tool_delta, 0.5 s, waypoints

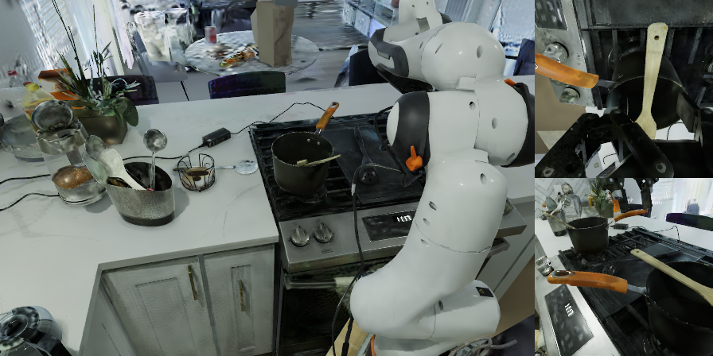R 473 496 935, 34 94 5, -16 1 99, 49. Camera 758, 0 63 78, 100 0 0

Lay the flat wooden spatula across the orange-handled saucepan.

R499498498500501500501
